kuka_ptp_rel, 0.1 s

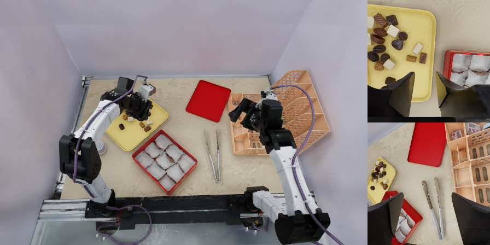R joints 3 57 59 -34 -5 27, 307 -254 250, 82 13 -56, -15 -89 -43, 87. L joints -14 99 84 -43 17 21, 389 168 148, 39 -41 -82, -65 -76 7, 40. Camera -144 10 979, 51 -3 -86, -3 -100 2

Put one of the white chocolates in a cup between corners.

R: PTP_REL {A1 -0.07, A2 0.09, A3 0.20, A4 -0.19, A5 -0.02, A6 0.03}
L: PTP_REL {A1 -0.64, A2 4.84, A3 5.80, A4 -2.97, A5 -1.02, A6 3.58}
L: GRIP(38.8)
